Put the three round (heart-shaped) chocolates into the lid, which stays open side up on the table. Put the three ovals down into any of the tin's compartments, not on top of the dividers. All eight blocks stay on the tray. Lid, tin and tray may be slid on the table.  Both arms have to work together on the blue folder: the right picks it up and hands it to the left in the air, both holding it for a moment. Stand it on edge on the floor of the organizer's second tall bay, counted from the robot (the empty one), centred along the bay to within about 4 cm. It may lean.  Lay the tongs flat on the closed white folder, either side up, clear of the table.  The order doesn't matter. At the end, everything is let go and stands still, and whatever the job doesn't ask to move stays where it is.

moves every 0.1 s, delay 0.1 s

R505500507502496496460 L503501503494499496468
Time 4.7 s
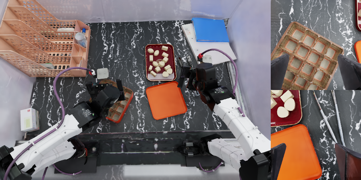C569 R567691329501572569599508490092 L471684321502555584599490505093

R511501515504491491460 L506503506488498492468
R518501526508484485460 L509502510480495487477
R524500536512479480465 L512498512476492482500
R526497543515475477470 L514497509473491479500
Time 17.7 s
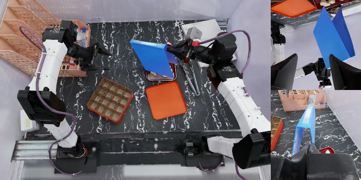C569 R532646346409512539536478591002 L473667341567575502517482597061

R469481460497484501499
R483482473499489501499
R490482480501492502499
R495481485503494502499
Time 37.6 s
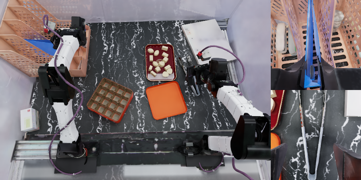C569 R580706343483572567597499525086 L391687378405527514515499599017

hold
L500498502
L500499502
L500498502501500500524
L500498502501500500524
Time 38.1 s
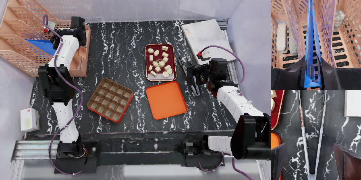C569 R580706343483572567597499525086 L391687378405527514515500599017

L500499502501500500522
L500498502
L500499502
L500499502
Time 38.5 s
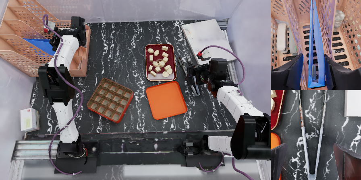C569 R580706343483572567597499525086 L391687378405527514515500599039

hold
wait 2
L509497499
L519494498501502500500
L527492496
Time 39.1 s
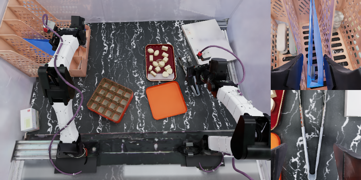C569 R580706343483572567597499525086 L392685378405527515515499599039

L533495493499503500500
L532492490499503500500
L528494486498502501500
R501508501500502500500 L522495480497505501500
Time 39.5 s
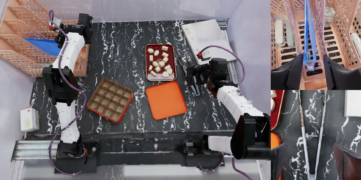C569 R580706343483572567597499525086 L402681379406528520519497598039

R502516502500504500500 L518491477498508502500
R502520502500504500500 L515486471499512502500
R503520505500505499500 L514480474502515501500
R503519507501504500500 L517479475504519500500
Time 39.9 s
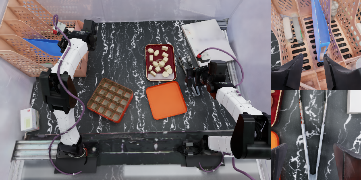C569 R580709341484573566597499525086 L407678369408528526527501596039

R502516508502503500500 L519483478503520500500
R501512507502503500500 L517491487502517500500
R501510507502503500500 L516493493501516500500
R501509507502503500500 L514499494499514500500
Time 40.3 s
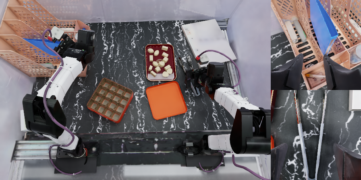C569 R580713341485573566597499524086 L411669360413527542543497590039

R501510507 L513505490497513500500
R500511505 L512502491498512500500
R500509505 L510503494499509500500
R500509505 L509506496499508500500
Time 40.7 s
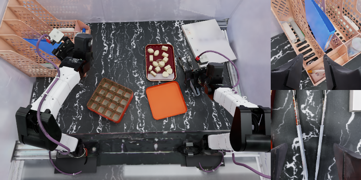C569 R580715342485573567597499523086 L414666356419527552553497585039

R500509505 L509509497498507500500
R500510504 L509511496497507500500
R500511503 L509509496498507500500
R500510504 L508508495498506500500
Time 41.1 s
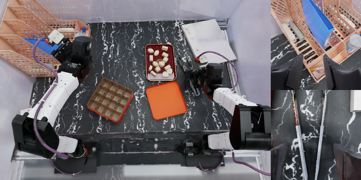C569 R580716342485573567597499523086 L415665355421527556557497582039

R500509504 L508509496498506500500
R500507504 L506510499498504500500
R500506504 L505513501498503500500
R500506504 L505514503498502500500
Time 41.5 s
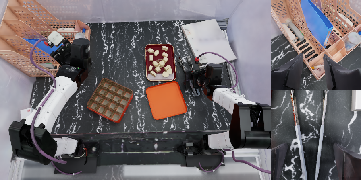C569 R580717342485573567597499523086 L416663353424526559560497580039

R500506504 L505515503
R500505502 L505514503
R499502502 L504513503
L503510503
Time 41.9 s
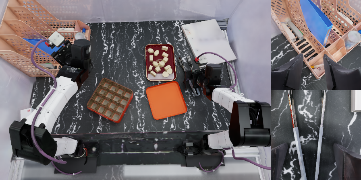C569 R580718343486572568598499522086 L417665353424527560561497579039

L502508503
L501506502
L500505501
L500502500
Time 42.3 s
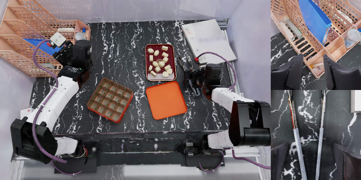C569 R580719343486572568598499521086 L417666353425527560562498579039

hold
hold
hold
R500501499499499500460 L485499495499499499500
R500501499499499500460 L472497490499497497500
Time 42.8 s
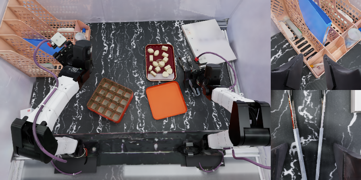C569 R580719343487572568598498521080 L417667353425528560562498578039

R500501499499499500460 L457495483498496496500
R500501499499499500469 L446488477500494495500
R500501498499499500474 L445485471500495494500
R499501498499499500486 L449486468500496494500
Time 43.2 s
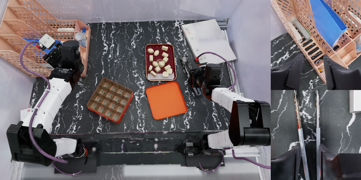C569 R581719343487572568598498521026 L405667350423531555557497582039

R499501498 L453491465498497494500
R499501498 L455494463498498494500
R499487498 L458495460498498494500
R499474498 L461494457499498495500
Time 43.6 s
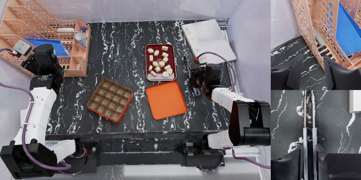C569 R581719343487572568598498521020 L389664339421535550551493586039

R501461502 L465494455499499495500
R504448511 L468494454500499495500
R514448534505501501500 L475495459500500496500
R522456550506502501500 L483496465500501497500
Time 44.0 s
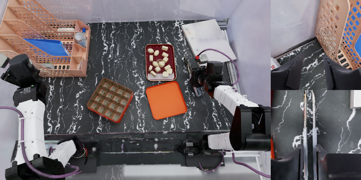C569 R580713342486576563598500522020 L376662325420539545545490589039

R531470561505503501500 L492498477500502497500
R535485564503504501500 L496499484500502498500
R534489564503503501500 L499500491
R534485566504502501500 L500500493
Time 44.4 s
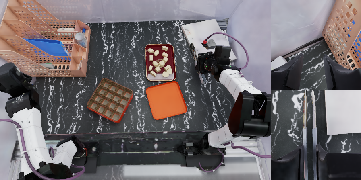C569 R587707357487575564598502518020 L372662319420540545544489589039

R535480570506502501500 L500498494
R536478571506502501500 L499496494
R536481567506502501500 L499496494
R535483563504502501500 L498495493
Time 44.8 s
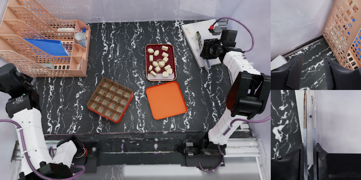C569 R598707379488575564599504514020 L372663319421541546546489588039

R533485557504502501500 L499496494
R531485553503502501500 L499498496
R523493537503502501500
R517501525
